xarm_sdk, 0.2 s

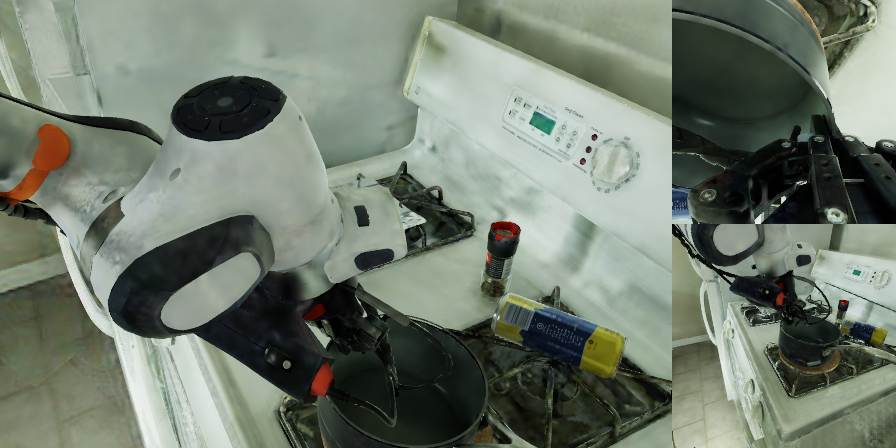R 506 -21 122, 37 9 -93, -21 98 1, 4. Camera 216 -362 594, 51 63 -58, 78 -63 0
arm.set_servo_cartesian([506.2, -20.8, 121.7, 179.5, 22.1, -167.8])
arm.set_gripper_position(40)

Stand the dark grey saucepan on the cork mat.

arm.set_servo_cartesian([512.8, -21.8, 113.4, 179.8, 24.4, -167.2])
arm.set_gripper_position(0)
